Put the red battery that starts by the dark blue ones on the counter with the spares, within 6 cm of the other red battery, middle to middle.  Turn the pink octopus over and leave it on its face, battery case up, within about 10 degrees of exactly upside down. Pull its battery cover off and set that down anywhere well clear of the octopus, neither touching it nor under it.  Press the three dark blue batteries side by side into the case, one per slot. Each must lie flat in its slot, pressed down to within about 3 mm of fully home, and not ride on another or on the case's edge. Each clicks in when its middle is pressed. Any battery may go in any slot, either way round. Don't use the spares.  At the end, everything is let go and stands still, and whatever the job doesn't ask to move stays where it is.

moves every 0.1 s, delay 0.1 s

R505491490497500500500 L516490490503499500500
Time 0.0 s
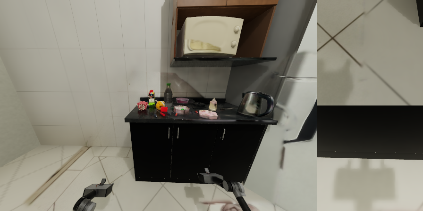C517 R601708398496569572600504501082e611666255 L398714382499567574600501500082e394668236 E500517

R509479480495500500500 L534481481505499500500
R513472476494500499500 L547478473506499499500
R514470473492499499500 L550474471507498499500
R515468472492499500500 L551474470507498499500
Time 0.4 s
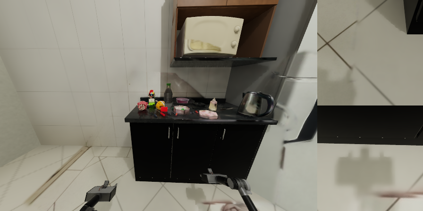C517 R605701389497576565600503501082e614666254 L411705375497561579600502502082e407668226 E500517

R515468472493500499500 L551474470507498499500e538490460
R515468473493500499500 L551475469507498499500e532487461
R515468473493500499500 L552475469508499500500
R515468473493500499500 L552475469507498499500
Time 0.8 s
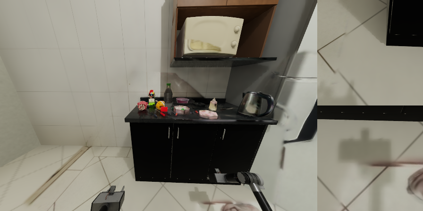C517 R612688374498585553600502500082e621664256 L434691361493549587600503506082e428661208 E500517

R514469473493499500500 L551475469506498499500e536476464
R515468473493499500500 L550474470507498499500e510484470
R515468473493500499500 L552474470507499500500
R515469473493500499500 L552474470507499500500
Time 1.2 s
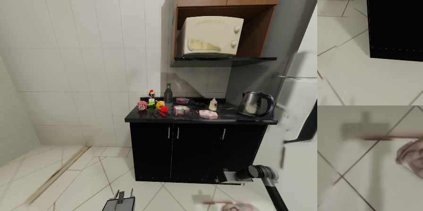C517 R618677363498590543600502500082e626662260 L451680351490540591599501510082e439654196 E500517

R515469473493499499500 L551473470507499500500e491498487
R515469473493499499500 L551474470507499501500e482506497
R515469473493499499500 L553471471508500500500
R514469474493499499500 L551471472508500500500
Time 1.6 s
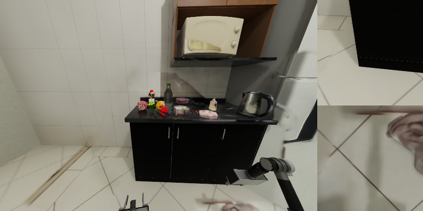C517 R625664348499596529600501500082e633657267 L474667337487528595599501514082e437652191 E500517

R514470475493500499500 L549474472508499500500e497509513
R512475479495500499500 L541478477506499500500e496511518
R509480484496499500500 L535480482505500500500
R504489492e511493505 L519490490
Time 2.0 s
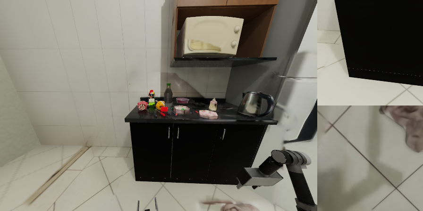C517 R629655340500598520600500499082e638653273 L489658328484520597599500516082e437654194 E500517

R501496499e508497500 L507498497
hold
hold
hold
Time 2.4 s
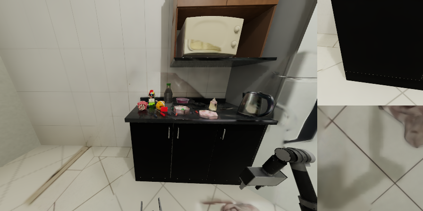C517 R630653338499598519600501500082e641651274 L493656327484519597599500516082e439653195 E500517

R499492500e500493500 L501494500e499494501
R500485500e500486500 L501486500e499487501
R500481500e500482500 L500481500e499482500
R500482501e500482500 L500482500e499482499
R500482500e501482500 L500482500e499482499
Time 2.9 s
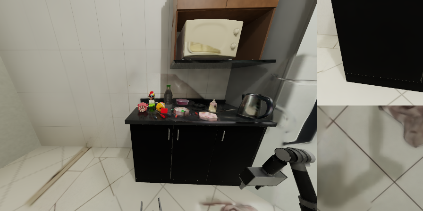C517 R627647337499598519600501499082e637646272 L490651326485519597599499515082e435648194 E500517

R500481500e501482500 L500481500e499482500
R500481500e500482500 L500481500e499482500
R500482500e500482499 L501482500e499481499
R500482500e500482499 L501482500e499481499
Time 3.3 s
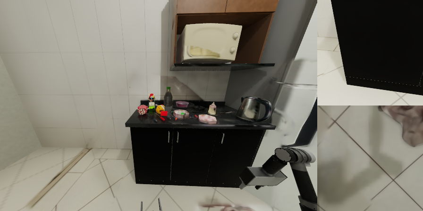C517 R627650332499598519600501500082e638649268 L490654320484519597599499516082e437652188 E500517

R500481500e500482500 L500482500e499482499
R499481500e500482500 L500482500e499482499
R500481500e500482500 L500481500e499482499
R500481500e500482500 L500481500e499482499
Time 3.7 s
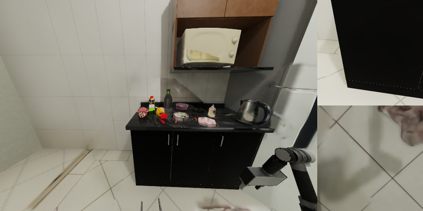C517 R627648338499598520600501500082e638646274 L489652326484519597599499517082e436649194 E500517

R500482500e501482499 L500482500e499482499
R500482500e501482499 L500482500e499482499
R500482500e500482500 L500481500e499482499
R500481500e500482500 L500481500e499482499
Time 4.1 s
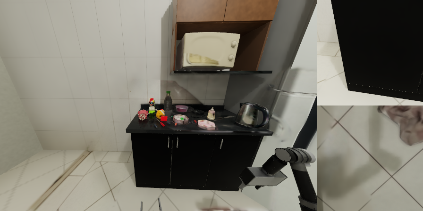C517 R627648336499598520600501499082e637647272 L489652325485519597599499515082e435649194 E500517

R500481500e500482500 L500482500e499482499
R500481500e500482500 L500482500e499482499
R500482500e500482499 L500482500e499482499
R500482500e500482499 L500481500e499481499
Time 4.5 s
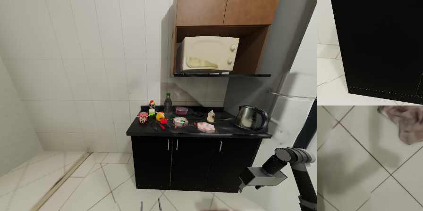C516 R629648332499598520600501500082e640646268 L492652321485519597599499515082e437649190 E500517

R500481500e500482500 L500481500e499482499
R500481500e500482500 L500482500e499482499
R499482500e500482500 L500482499e499482499
R499482500e500482500 L500482499e499482499
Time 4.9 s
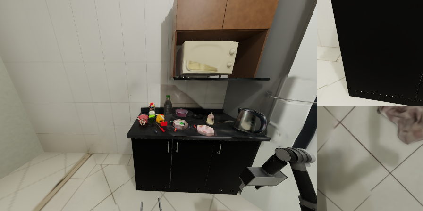C517 R627647334499598520600501499082e637645270 L489651324485519597599499515082e435648192 E500517

R500481500e500481500 L500482500e499482500
R500481500e500481500 L500481500e499481500
R500481500e500482500 L501481500e500481499
R500482500e500482500 L500482500e500482499
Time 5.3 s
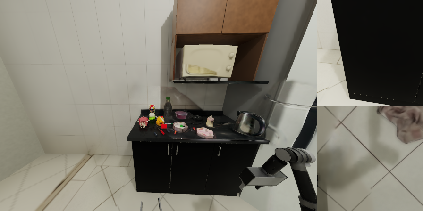C517 R627646337499598520600501501082e638645272 L490650324484519597599499517082e437648192 E500517

R500482500e501482500 L500482500e499482499
R500481500e501481500 L500481500e499482500
R500481500e500481500 L500481500e499482500
R500482500e500482500 L500482500e499481499
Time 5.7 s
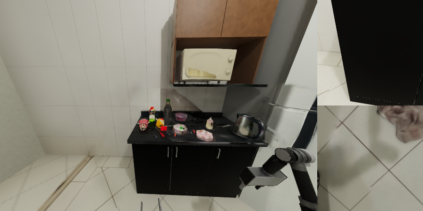C517 R630647332499598520600501500082e641646268 L492651321484519597599499516082e439649189 E500517

R500482501e500482500 L500482500e499481499
R500481500e500482500 L500482500e499482499
R500481500e500482500 L500481500e499482500
R500481500e500482500 L500481500e499482499
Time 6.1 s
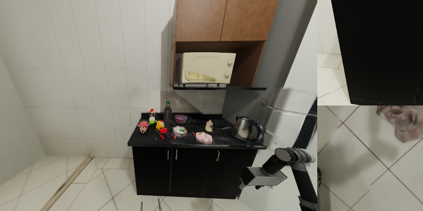C517 R627648337499598520600501500082e638646273 L489652325484519597599499516082e436649193 E500517

R500481500e500482500 L500482500e499481499
R500482500e500482499 L500482500e499482499
R500482500e501482499 L501481500e499482499
R500481500e501482500 L500482500e499482499
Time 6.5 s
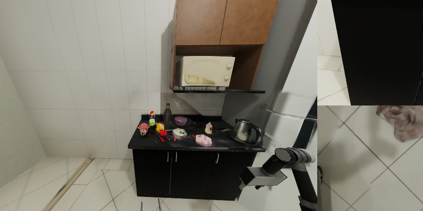C516 R628647336499598520600501500082e639646271 L491651325485519597599499516082e437649193 E500517

R500481500e500482500 L500482500e499482499
R499482500e500482500 L500482500e499482499
R499482500e500482500 L500481500e499482499
R500481500e500482500 L500481500e499481499
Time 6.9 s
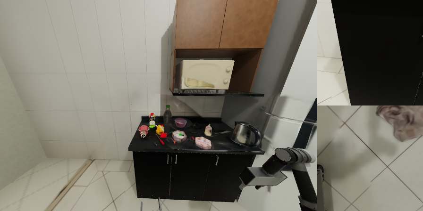C517 R625647336499598520600501500082e635646272 L487651325485519597599499516082e433649194 E500517

R500481500e500481500 L500482499e499481499
R500482500e500482500 L500482499e499482499
R500482500e500482500 L500482500e499482500
R500481500e500482500 L500482500e499482500
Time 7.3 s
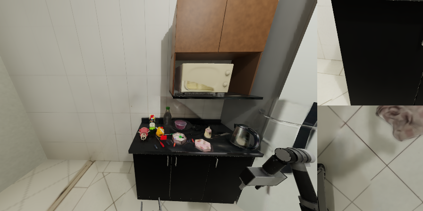C516 R627649336499598520600501500082e637648272 L489653325485519597599499516082e435650194 E500517

R500481500e500481500 L500481500e499481499
R500481501e501482500 L500481500e500481499
R500482500e501482500 L500482500e499482499
R500482500e500482499 L500482500e499482500
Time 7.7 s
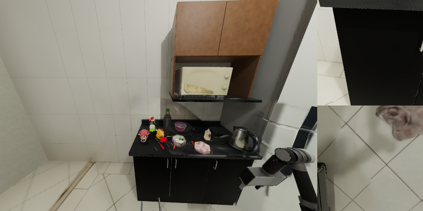C517 R627645335500598520600501498082e637643270 L489649326486519597599499514082e433646195 E500517

R500482500e500482500 L500481500e499482500
R500481500e500482500 L500481500e499482499
R500481500e500482500 L500482500e500482499
R500481500e500482500 L500482500e499481499
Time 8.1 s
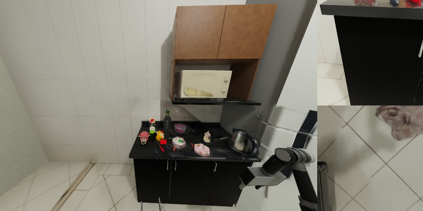C516 R626648339499598520600501500082e637647274 L489652327485519597599499516082e435650195 E500517

R500488500e500488499 L500488500e499488499
R500495500e500495500 L500495500e499495499
Re500499500 Le499498499
Re500499499 Le499499500
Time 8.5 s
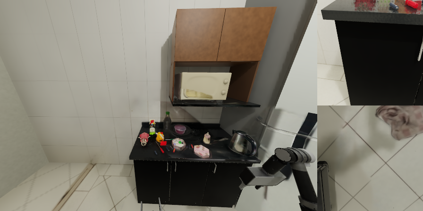C516 R628648334499598520600501500082e639646270 L491651323485519597599499516082e437649191 E500520

Re500499499 Le499499500
Re500499499 Le499499499
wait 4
E500673
E500673
E500631
E500560
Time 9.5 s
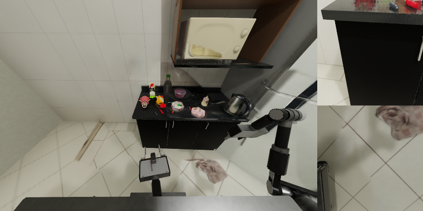C540 R628644333499598520600501501082e640643269 L491648320483519597599499517082e439645188 E500541

E500514
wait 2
B504502501
B509504501
B513506500
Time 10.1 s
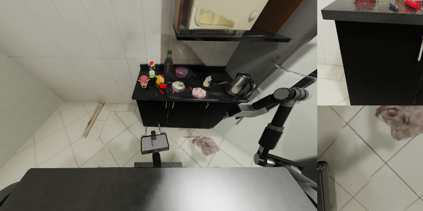C551 R628638332499598520600501499082e638637268 L491642321485519597599499515082e436640190 E500551

B517508500
B518509500
B518509500
B518509500
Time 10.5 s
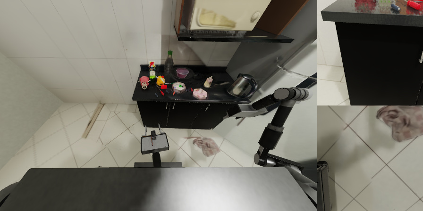C551 R630640335499598520600501500082e641639270 L492644323484519597599499516082e439642190 E500552

B518509500
B518509500
B519509500
B519509500
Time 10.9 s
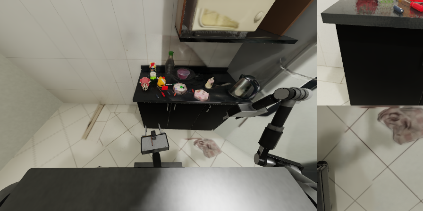C551 R626642334499598520600501500082e637640270 L488645322484519597599499516082e435643191 E500552

B519509500
B518508500
B518508500
B518508500
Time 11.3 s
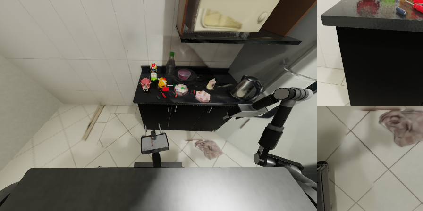C551 R632636330499598520600501499082e642635265 L495640320486519597599499515082e439637189 E500552

B518509501
B519509500
B519509500
B519509500
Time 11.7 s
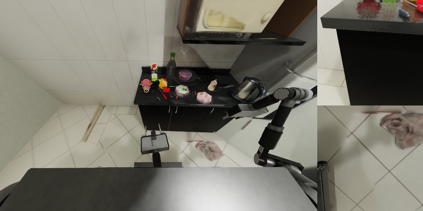C551 R628637330499598520600501499082e639636266 L491641320485519597599499515082e436639188 E500552

B518509500
B518509500
B518509500
B518509500
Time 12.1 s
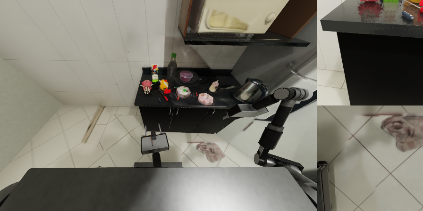C551 R626638333499598520600501500082e636637268 L488642322485519597599499516082e434640190 E500552

B518509500
B518508500
B518508500
B518508500
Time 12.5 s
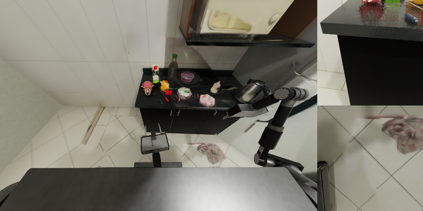C551 R626638328499598520600501499082e636637264 L489642317485519597599499515082e434640186 E500552

B519509500
B519509500
B519509500
B518509500
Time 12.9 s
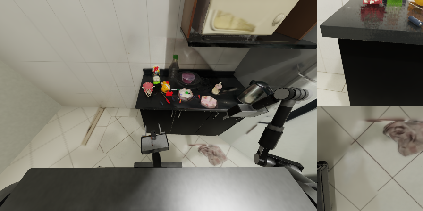C551 R628635334499598520600501500082e638634270 L490639323485519597599499516082e436636191 E500552

B518509500
B518509500
B518509500
B518509500
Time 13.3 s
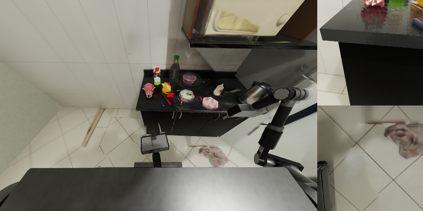C551 R628637333499598520600501499082e638636268 L490641322485519597599499515082e435639190 E500552

B518508500
B518508500
B519508500
B519509500
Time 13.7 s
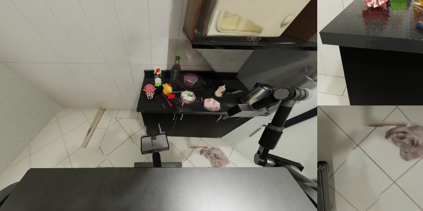C551 R629637333499598520600501500082e640635269 L491641322484519597599499516082e438638190 E500552

B519509500
B519509500
B518509500
B518509500
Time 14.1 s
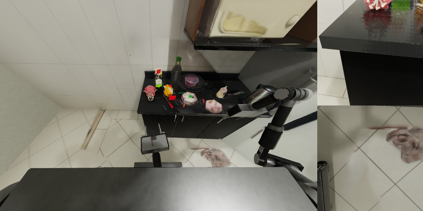C551 R627639336499598520600501501082e638637272 L489643324484519597599499516082e436640192 E500552

B518509500
B518509500
B518509500
B518509500
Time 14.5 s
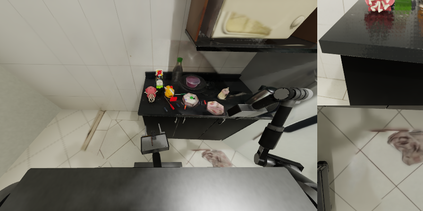C551 R625638330499598520600501500082e636636265 L488642318485519597599499516082e434639187 E500552

B518508500
B518508500
B519508500
B519509500
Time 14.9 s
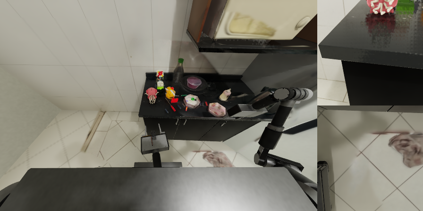C551 R631640333499598520600501499082e642638269 L494644322485519597599499515082e439641191 E500552

B519509500
B518509500
B518509500
B518509500
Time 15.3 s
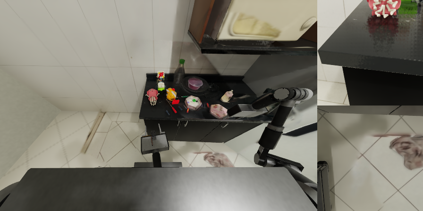C551 R632635335499598520600501500082e642634271 L494639324485519597599499516082e440637192 E500552

B518509500
B518509500
B518509500
B518508500
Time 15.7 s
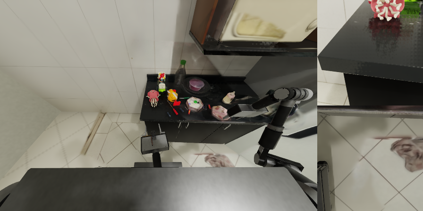C552 R625640331499598520600501500082e636639266 L488644319485519597599499516082e434642188 E500552

B519508500
B519508500
B519509500
B518509500
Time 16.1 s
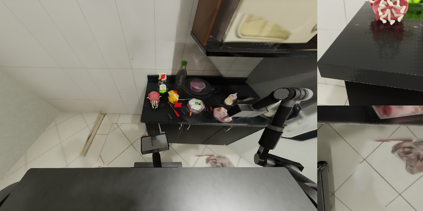C552 R629639332499598520600501501082e640637268 L491643320484519597599499517082e438640187 E500552

B518509500
B518509500
B518509500
B518509500
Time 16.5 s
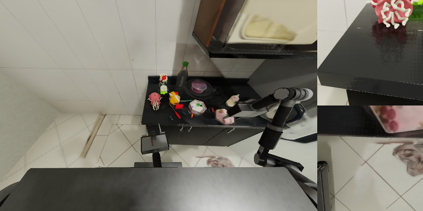C552 R627639331499598520600501499082e638637267 L490642320485519597599499515082e435640189 E500552

B519509500
B519509500
B519508500
B518508500
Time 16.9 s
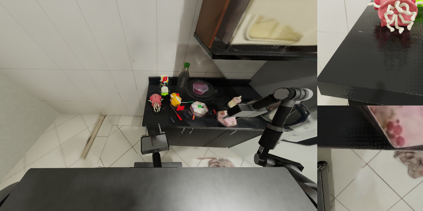C550 R628637332499598520600501500082e639635268 L491641320484519597599499516082e437638188 E500552

B518508500
B513507500
B509505500
B505503500
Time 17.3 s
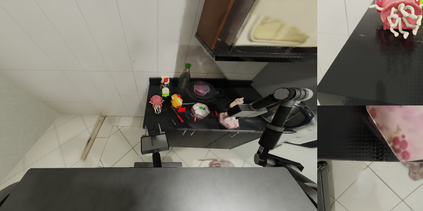C551 R625635330499598520600501500082e636633266 L487638318484519597599499516082e434636186 E500552

hold
hold
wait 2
L505497514501501500500
L510496528502502501500
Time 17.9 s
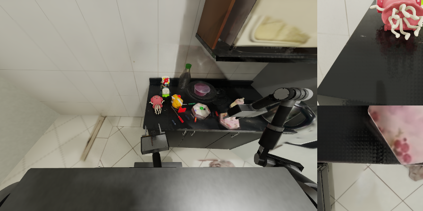C551 R625637331499598520600501500082e635636266 L488641321485519597599499515082e433639190 E500552

L512494537503502501500e506513540
L513494541503501500500e504515548
L514492542504502501500
L513493541504502501500
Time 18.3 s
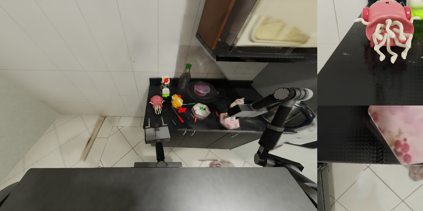C551 R625637331499598520600501500082e635636266 L493640336488515598599500512082e436643204 E500552

L510494533503501500500e500508543
L508494526e497507539
L506495514
L502497504
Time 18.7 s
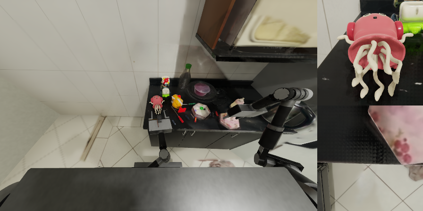C551 R625637331499598520600501500082e635636266 L497638348489512599599499511082e437646219 E500552

hold
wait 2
L501510510503500501500
L501522520505500501500
L500528527506500502500e484506544
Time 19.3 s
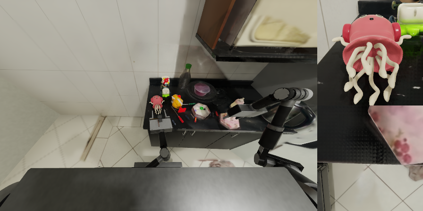C551 R625637331499598520600501500082e635636266 L498641351490509599599499511082e436647224 E500552

L501528530507499502500e485504550
L500520528506500502500
L499513525504500501500
L498508519
